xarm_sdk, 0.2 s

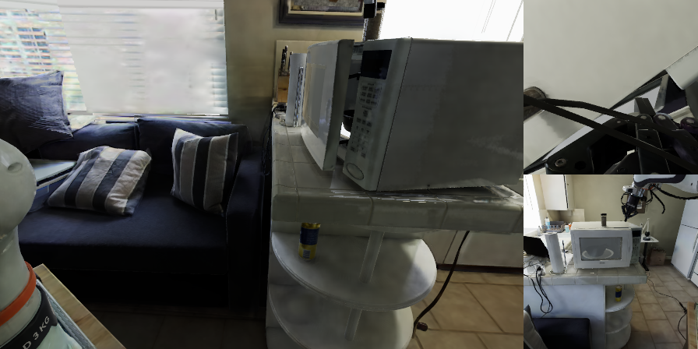R 651 -199 949, 34 -3 -94, -94 -4 -34, 0. Camera 22 -376 863, 75 51 -43, 58 -82 3
arm.set_servo_cartesian([650.7, -199.2, 948.9, -159.9, -2.6, -88.5])
arm.set_gripper_position(0)

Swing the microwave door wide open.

arm.set_servo_cartesian([644.5, -188.7, 931.9, -162.0, 0.1, -86.9])
